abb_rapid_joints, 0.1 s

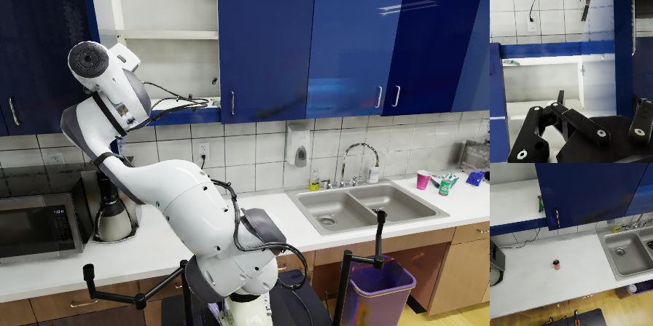R joints -9 -73 36 -115 8 120 28, 209 331 778, 96 1 -28, -1 100 2, 87. Camera -732 202 886, 90 -25 -36, -27 -96 0
MoveAbsJ [-8.9,-73.2,35.7,-115.1,8.5,119.9,28.2], vmax, fine, tool0;
g_MoveTo 87.2;

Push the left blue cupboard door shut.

MoveAbsJ [-4.0,-78.0,27.5,-125.9,5.8,124.5,21.6], vmax, fine, tool0;
g_MoveTo 86.8;
